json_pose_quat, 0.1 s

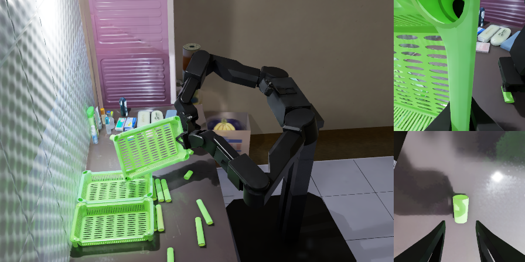R 543 -71 54, 1 0 -100, 83 56 1, 40. L 601 62 179, 60 -68 -43, -78 -61 -13, 13. Base. Camera 729 1523 1223, -12 -82 -56, -99 14 0
{"right": {"position": [0.543, -0.071, 0.054], "rotation": [0.004, 0.467, 0.884, 0.002], "gripper": 0.040}, "left": {"position": [0.601, 0.062, 0.179], "rotation": [0.183, 0.744, -0.401, 0.502], "gripper": 0.013}, "base": [0.000, 0.000, 0.000]}

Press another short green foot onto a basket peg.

{"right": {"gripper": 0.041}, "left": {"position": [0.600, 0.062, 0.179], "rotation": [0.184, 0.744, -0.401, 0.502], "gripper": 0.000}, "base": [0.000, 0.000, -0.001]}
